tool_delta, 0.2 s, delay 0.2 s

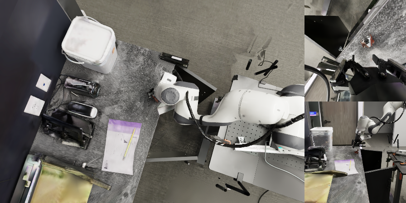R 29 1172 288, -12 94 32, -92 1 -39, 67. Camera 1235, 0 98 18, 100 0 0

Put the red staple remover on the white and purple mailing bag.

R521503489488502470501
